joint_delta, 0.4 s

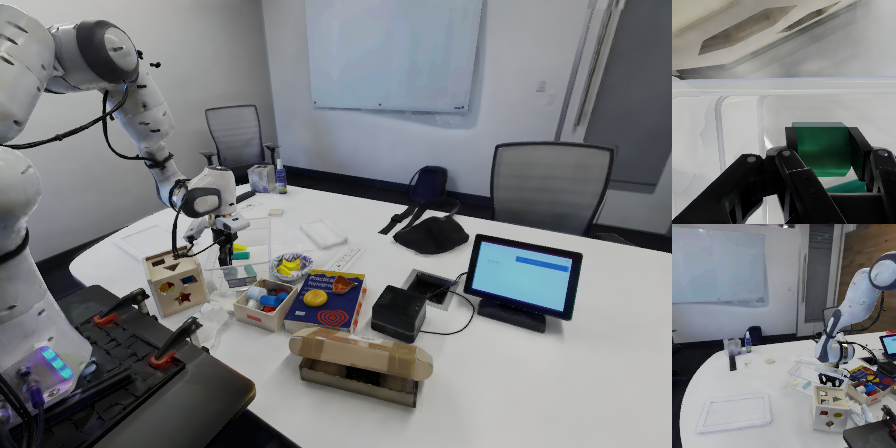R joints 27 50 -9 -117 31 159 40, 500 142 50, -10 4 -99, 77 64 -5, 40. Camera -60 -638 660, 75 48 -45, 52 -85 -4

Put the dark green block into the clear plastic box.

R490508512510503522495460
